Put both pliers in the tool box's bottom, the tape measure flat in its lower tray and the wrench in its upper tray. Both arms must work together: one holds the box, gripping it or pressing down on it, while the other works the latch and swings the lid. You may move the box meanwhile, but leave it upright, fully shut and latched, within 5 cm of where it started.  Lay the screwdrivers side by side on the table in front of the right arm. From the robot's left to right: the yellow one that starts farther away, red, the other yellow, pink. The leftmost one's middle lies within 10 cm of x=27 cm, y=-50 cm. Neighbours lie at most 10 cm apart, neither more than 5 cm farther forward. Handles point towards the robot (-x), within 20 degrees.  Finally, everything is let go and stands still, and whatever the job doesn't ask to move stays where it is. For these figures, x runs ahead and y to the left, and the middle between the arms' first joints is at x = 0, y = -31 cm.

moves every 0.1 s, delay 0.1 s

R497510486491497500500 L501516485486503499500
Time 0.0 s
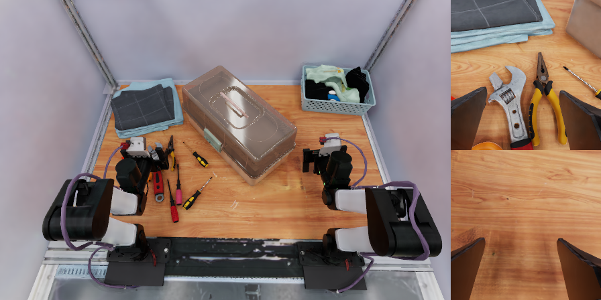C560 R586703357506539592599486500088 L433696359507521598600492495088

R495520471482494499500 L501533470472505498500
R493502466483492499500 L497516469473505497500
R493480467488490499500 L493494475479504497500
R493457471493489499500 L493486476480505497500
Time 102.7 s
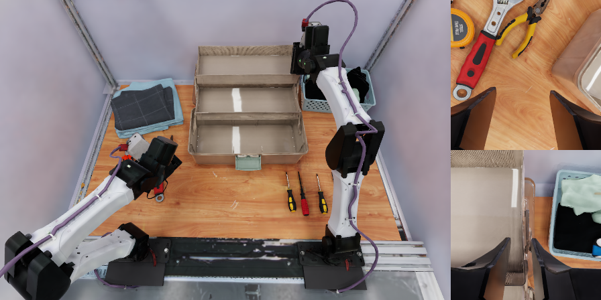C560 R564658425499554584600502499026 L443685336477574563575472560066

L435532515486503521500
L439537510485501518500
L456532505487501512500
L470523504491501508500
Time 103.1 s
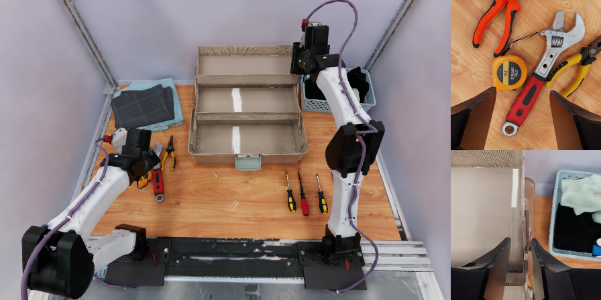C560 R564658425499554584600502499026 L422694339461578549575496566066

L487513503496503504500
L496508502498503502500
L500506500
L501506500
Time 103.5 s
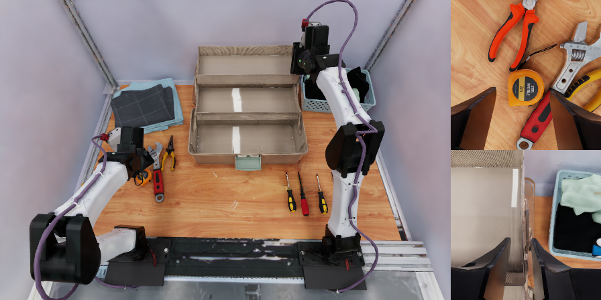C560 R564658425499554584600502499026 L418696340459578547576501565066

L501506499
L501506499
L501506499
L501505498
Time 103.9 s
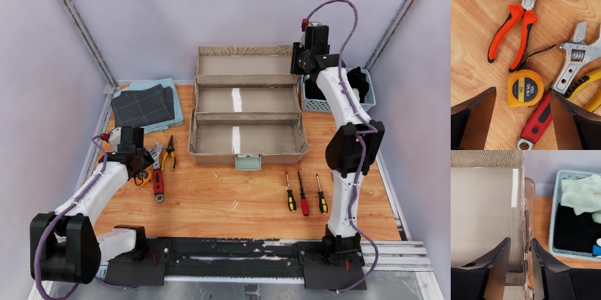C560 R564658425499554584600502499026 L418697340460578547577501564066

L501503499
hold
hold
hold
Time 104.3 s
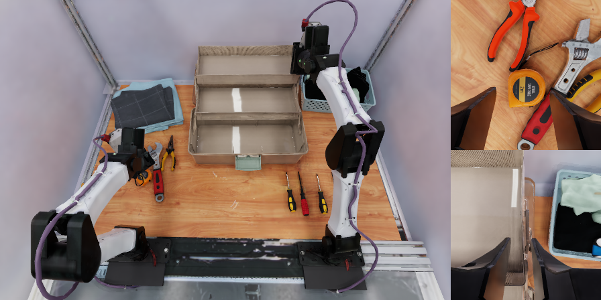C560 R564658425499554584600502499026 L418698340460579547577501564066

L501502505503499500500
L501505511506498500500
L501515508504498500500
L501522504502498500500
L501521502
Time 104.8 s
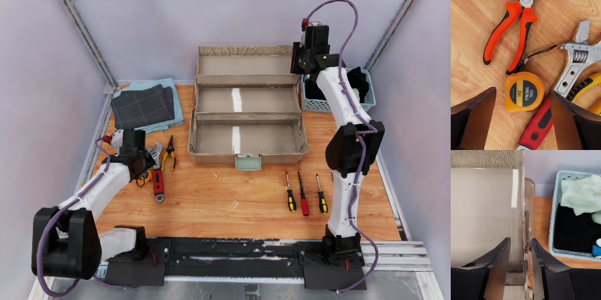C560 R564657425499554584600502499026 L418702340460578547577501564066

L501516503
L502509506503498500500
L502507507504498500500
L501508505503498500500
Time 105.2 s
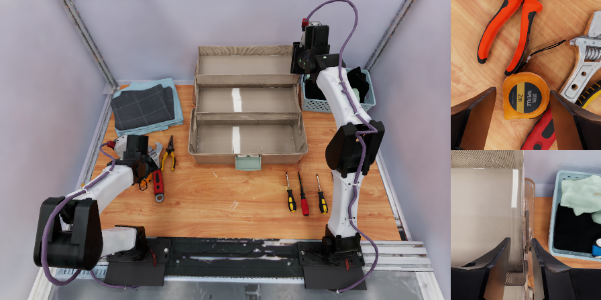C560 R564657425499554584600502499026 L419708340460579547577501564066

L500509503502498500500
L500509500
L500509499500498501500
L500506500
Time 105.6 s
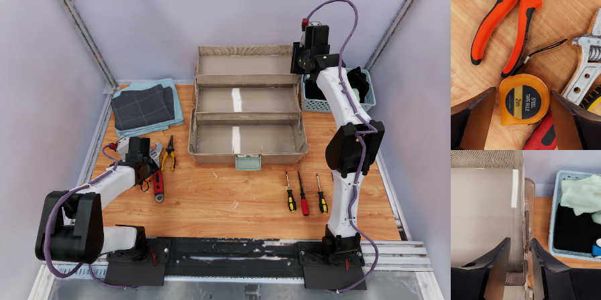C560 R564657425499554584600502499026 L419711339460579546577501564066

L500502501
hold
hold
L500500500501498500479
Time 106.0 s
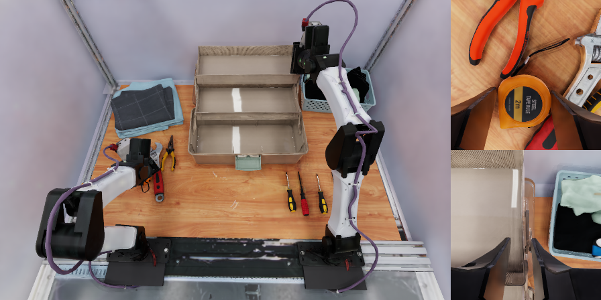C560 R564657425499554584600502499026 L419712340459579546576501565066

L500500500501498500479
L499500500501498500484
L499500500500499501490
L499500499500499501490
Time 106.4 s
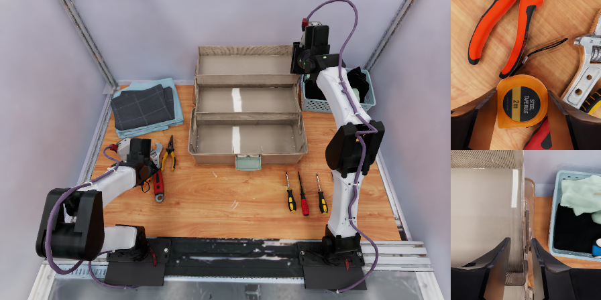C560 R564657425499554584600502499026 L419712340459579546576501565056

L499500499500500501490
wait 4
L498498488494500501490
L497496477489500501490
L497479477489499501490
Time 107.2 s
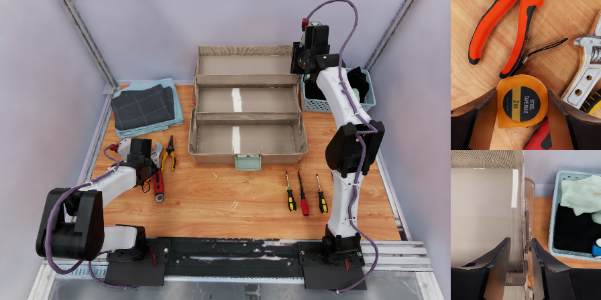C560 R564657425499554584600502499026 L419712339459579546575502566056

L497462479490499501490
L502443489494500501490
L508430498500500501490
L520427500501504501490
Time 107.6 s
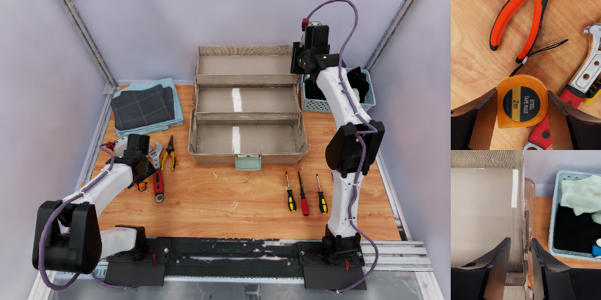C560 R564657425499554584600502499026 L419700336458581541576506565056

L529429497500508502490
L537430499501512501490
L540430503502513501490
L545434512504517500490
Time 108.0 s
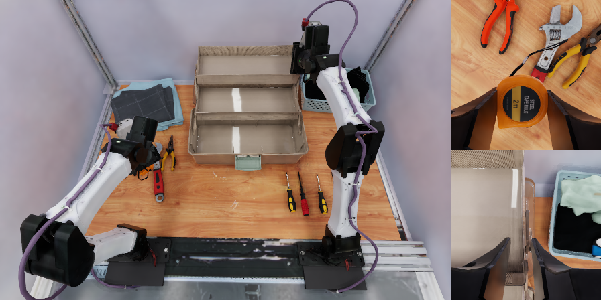C560 R564657425499554584600502499026 L432680340465579550584503554056

L549441519505520500490
L554458525503524501490
L557468529502527503490
L560475532501530503490
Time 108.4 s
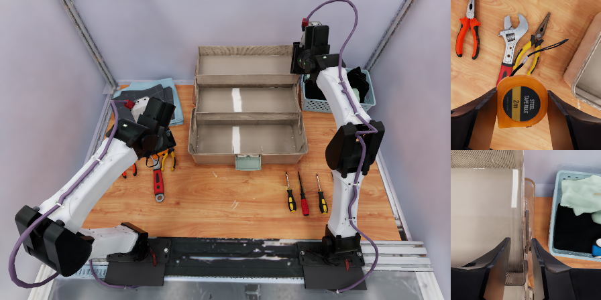C560 R564657425499554584600502499026 L448666348476576560593501536056

L564476536502533502490
L567476538503535500490
L569474540504536499490
L571472541505535498490
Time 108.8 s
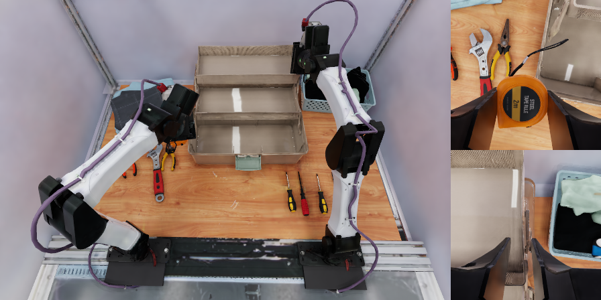C560 R564657425499554584600502499026 L466664358491577563600506507056

L571471542505534497490
L564474544506528496490
L556477544506523496490
L540484542505516496490
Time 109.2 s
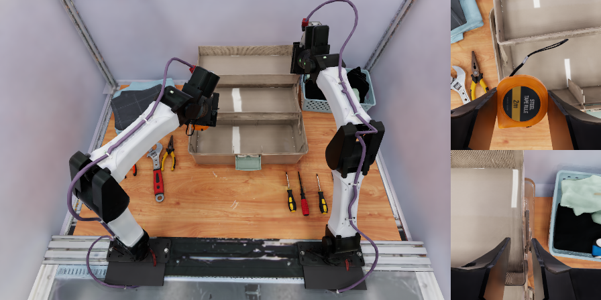C560 R564657425499554584600502499026 L483662371507577564598506482056

L530489539504512496490
L520493538504508496490
L516494539504506496490
L512494543504504496490
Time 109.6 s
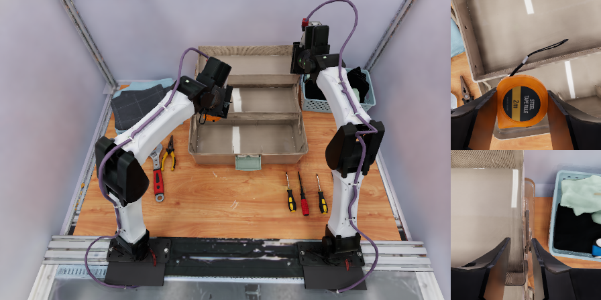C560 R564657425499554584600502499026 L491665380511577563597506475056

L511493546505503495490
L511491539505503495490
L509489531505503495490
L507484520505503496490
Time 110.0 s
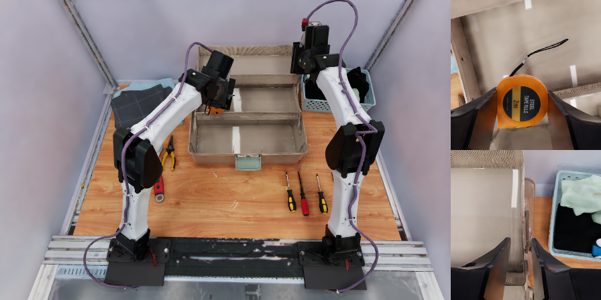C560 R564657425499554584600502499026 L492669392511577563597506476056

L506480513505503496490
L504480509504503496490
L503482507503503496490
L502484506503503497490
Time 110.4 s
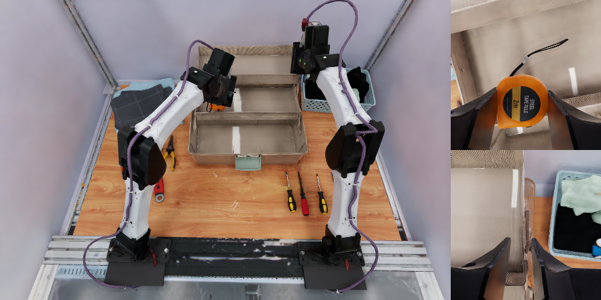C560 R564657425499554584600502499026 L494668394512575565597505476056

L502486505502503497490
L501488504502503497490
L500491503501502498490
L500497501
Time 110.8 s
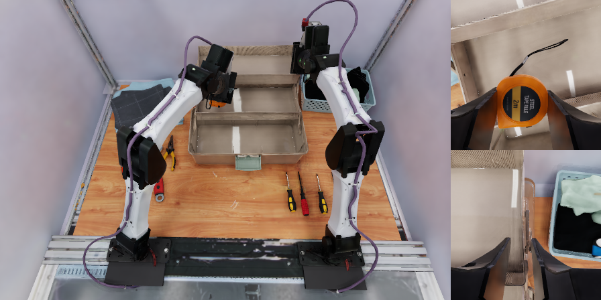C560 R564657425499554584600502499026 L494665395515574566596503474056

L501498500
hold
L501502499
L500502499
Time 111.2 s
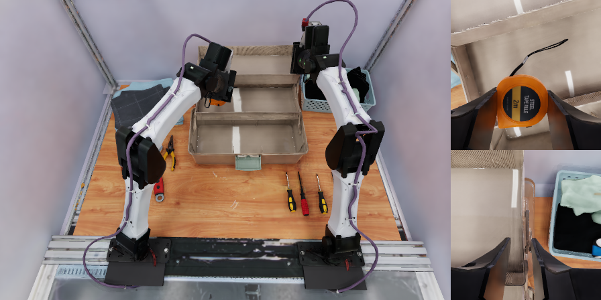C560 R564657425499554584600502499026 L494664395516574566596503473056

L500502499
L500502499
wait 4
L502504505502500499490
L504505510504500498490
L504514513503500498490
L503521516503500499490
L501526516
L499530516501500500490
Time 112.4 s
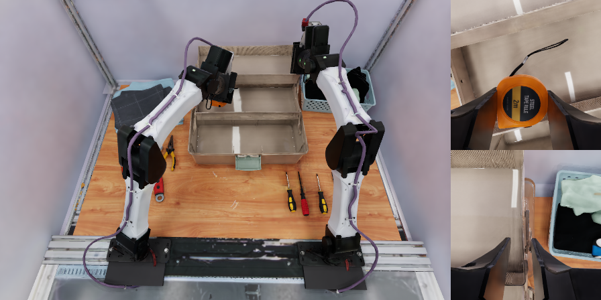C560 R564657425499554584600502499026 L495669397517573566596503473056

L498527515
L499520515
L500515512501500499490
L500513510
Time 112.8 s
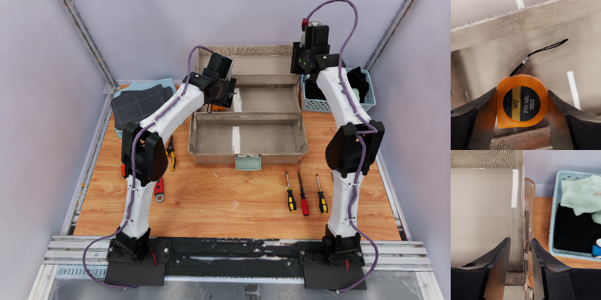C560 R564657425499554584600502499026 L494677400515574565596504474056

L500509508
L500505507
L500501506
L500501505
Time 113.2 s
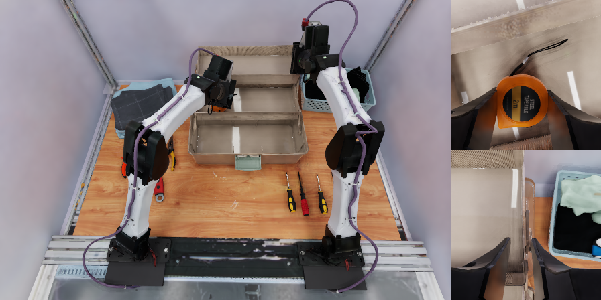C560 R564657425499554584600502499026 L494679401515575565596503474056

L499501504501500499514
L499502504501500499512
L499501502501500499510
L500502500
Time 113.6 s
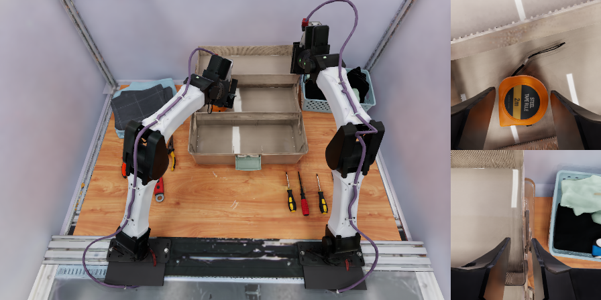C560 R564657425499554584600502499026 L494679402516573566596503474068

L500502498
L500498499
L500496499
L500497499
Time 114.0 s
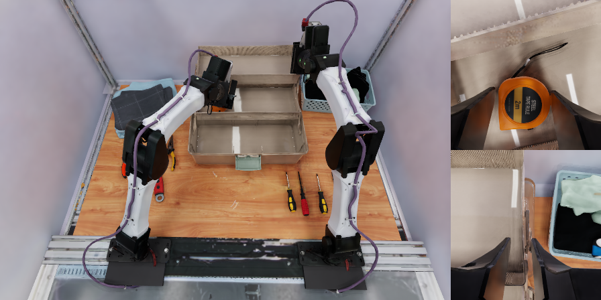C560 R564657425499554584600502499026 L494680402516574566596503473067

L500497499
L500497499
L500497499
L500497499
L500497499
L500497499
L500497499
L500497499
L500497499
L500497499
L500497499
L497495492498500502500
L494493486495499503500
L494480481496499503500
L494466479497499502500
L498451480502498499500
L502438482507497497500
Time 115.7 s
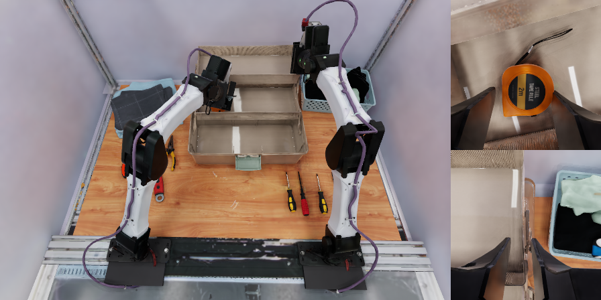C560 R564657425499554584600502499026 L492677398514577562596504473067

L499442464507497497500
L493451446504497498500
L486463437503498498500
L482473438503498498500
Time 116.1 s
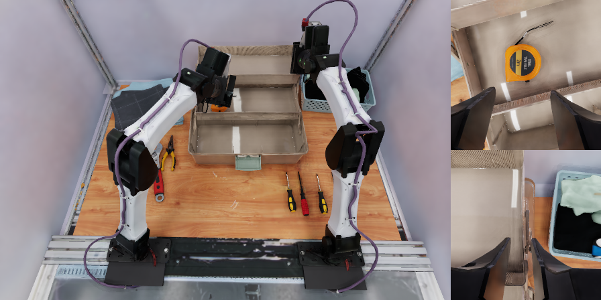C560 R564657425499554584600502499026 L491660384517573566596503472067

L464494453502495499492
L449512467501491500492
L437525479500488501486
L429528488501486501491
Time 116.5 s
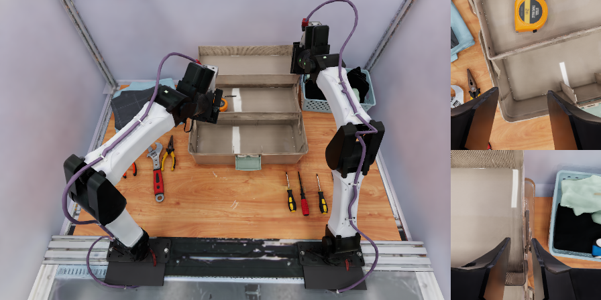C560 R564657425499554584600502499026 L478660367515574566597503475058

L431526500505486499488
L438524507509487498493
L451537515509490498494
L461552520507492499500
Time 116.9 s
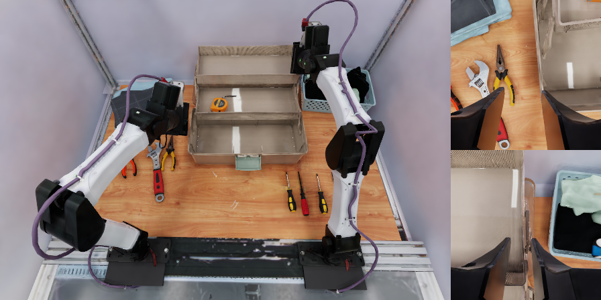C560 R564657425499554584600502499026 L455670364503572569600504492045

L470568517502494500500
L474576513497495501500
L482562511496497501500
L488549509496498501500
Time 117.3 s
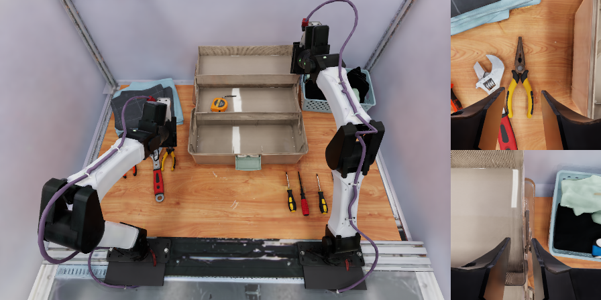C560 R564657425499554584600502499026 L444692364496575566600505500045

L495526509
L499512509
L500508507
L499510505
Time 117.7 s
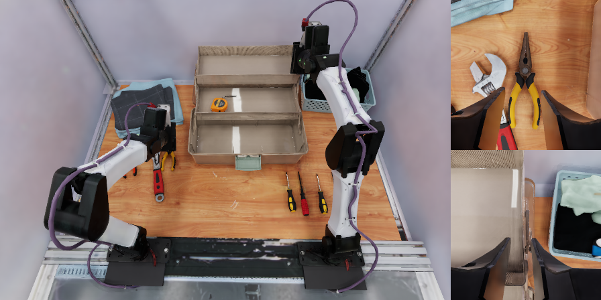C560 R564657425499554584600502499026 L443695366496574567600505500045

L499511503
L499511502
L498511501
L499508500
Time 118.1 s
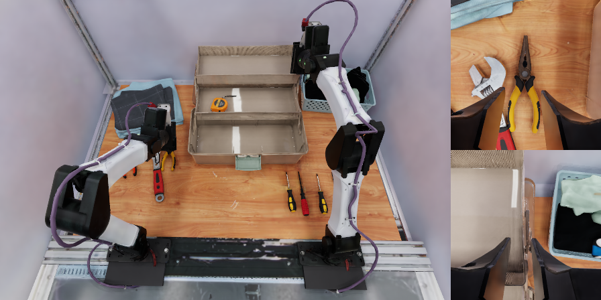C560 R564657425499554584600502499026 L443697366496575566600505500045

L499503500
hold
hold
hold
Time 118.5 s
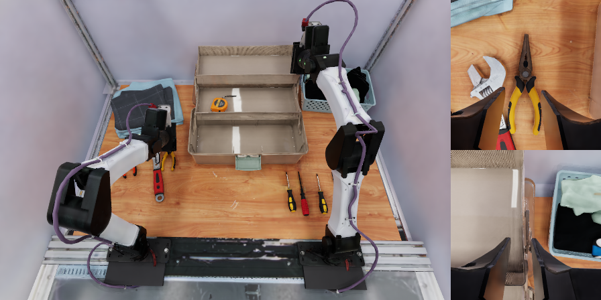C560 R564657425499554584600502499026 L443698366496575566600505500045

L502503504502501500500
L503507509505501499500
L503517506503501500500
L502525502501501500500
L502522501
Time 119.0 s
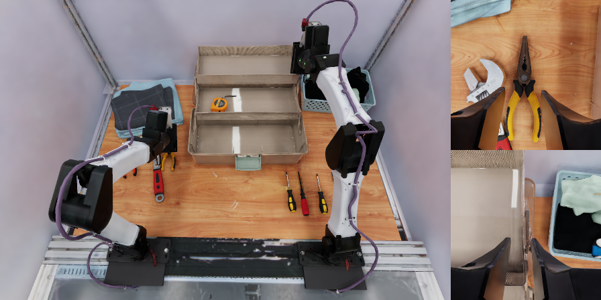C560 R564657425499554584600502499026 L443703367496575566600505499045

L502516502
L502510504
L502508505
L501511502501501500500
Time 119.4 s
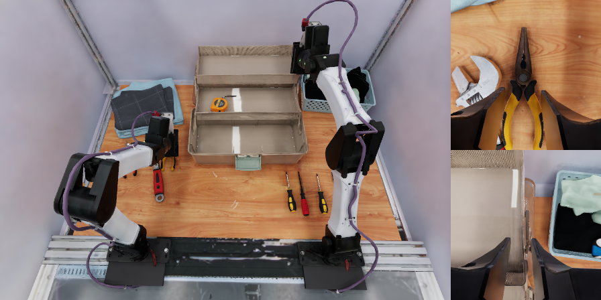C560 R564657425499554584600502499026 L443708367497575566600505499045

L500513499499501500500
L500509499
L500504500
hold
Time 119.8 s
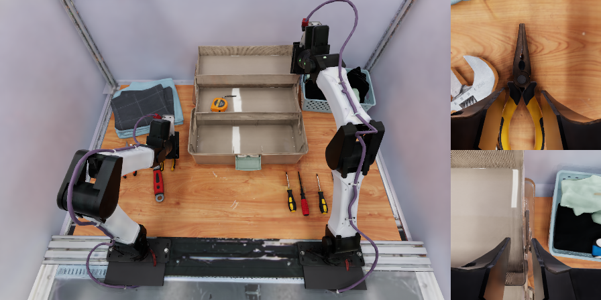C560 R564657425499554584600502499026 L443711366497575566600505498045

hold
hold
L500501499499499500477
L500501499499499500477
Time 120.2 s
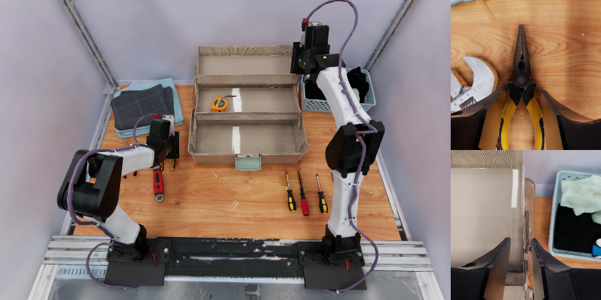C560 R564657425499554584600502499026 L443711367497575566600506498039

L500501499499500500483
L500501499499500500484
L500501499499500500484
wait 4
L498500490495500501490
L496500481490500502490
L498483480489502502490
L499467479489503502490
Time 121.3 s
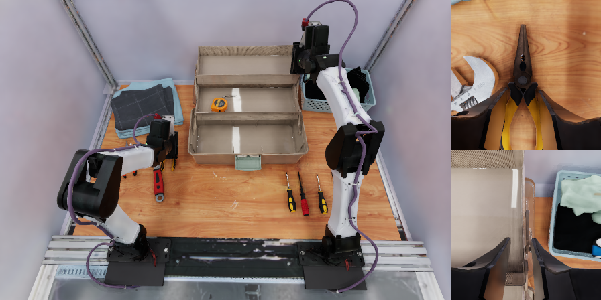C560 R564657425499554584600502499026 L443711365497578563600506498039

L503447479492509502490
L507429484497513500490
L512415486503519498490
L514411484506523497490
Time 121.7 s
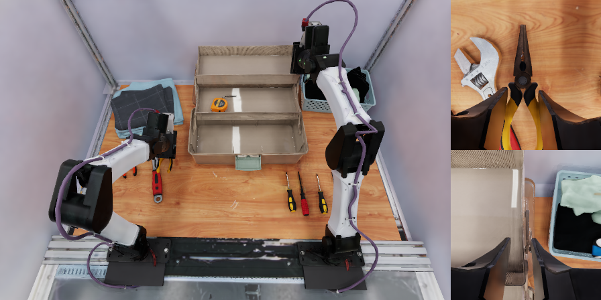C560 R564657425499554584600502499026 L444698360502583556599505489039

L520416484508526498490
L526422487509528498490
L541437494509532498490
L554449498508536498490
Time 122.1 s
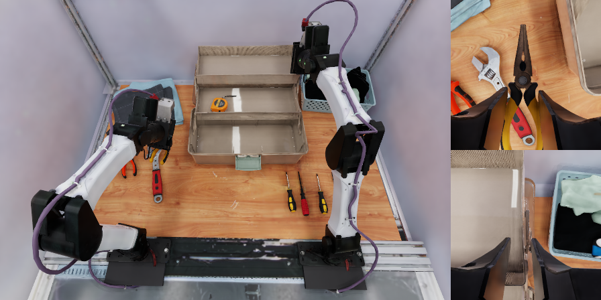C560 R564657425499554584600502499026 L449677358516579559595504468039

L570465499506541498490
L578477501504542498490
L580487502503543498490
L580489501502543498490
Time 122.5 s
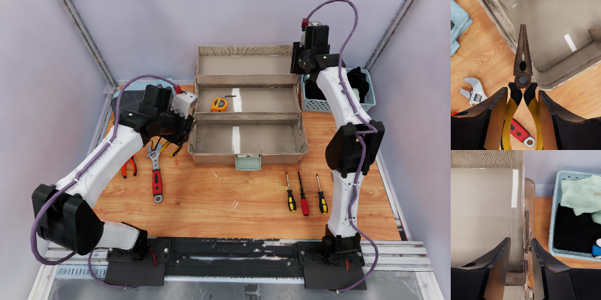C560 R564657425499554584600502499026 L470672358538579549576503435039

L579486501503543497490
L579482501503543496490
L578483498502543496490
L575485493500543497490
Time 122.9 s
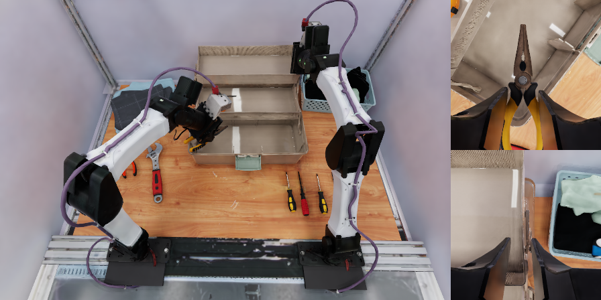C560 R564657425499554584600502499026 L492673361554580528546501411039

L577483499502540496490
L580480505504537494490
L573484511505529493490
L565489512506522492490
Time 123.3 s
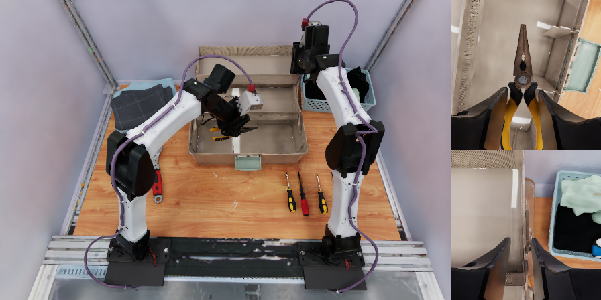C560 R564657425499554584600502499026 L516673366562578510514502401039

L546501505503515494490
L534508501501510496490
L525507497501507497490
L521501496501506496490
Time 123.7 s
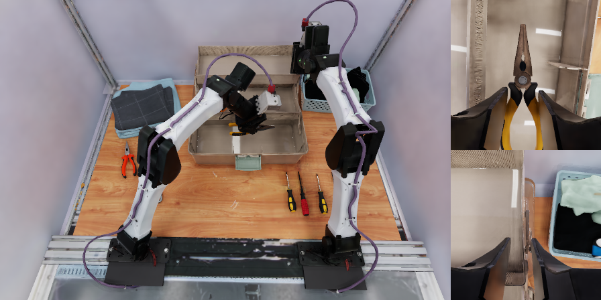C560 R564657425499554584600502499026 L526680370562578504505502400039

L518491495502505495490
L516483496504505494490
L514478497504504493490
L514478497504504493490
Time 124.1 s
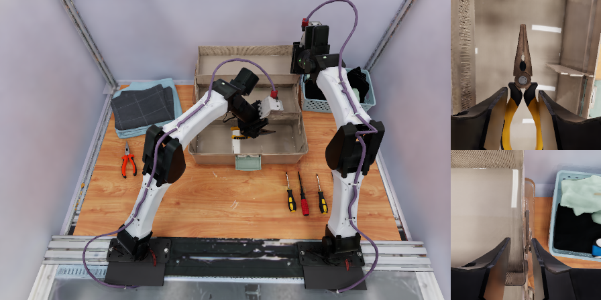C560 R564657425499554584600502499026 L527684369561579502504500400039

L514478497504504493490
L514478497504504493490
L513479498504504494490
L510482499504503495490
L505487500503502496490
L500494500
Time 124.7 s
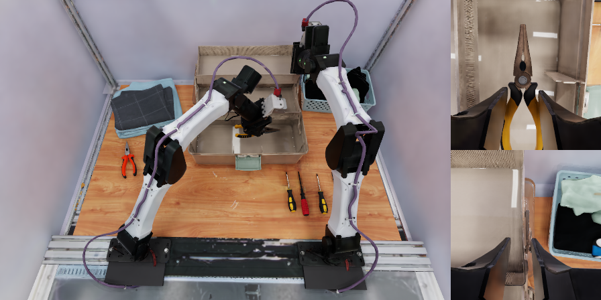C560 R564657425499554584600502499026 L531679369565576502500503400039

L498496500
L496497500
L496498499
L496498499
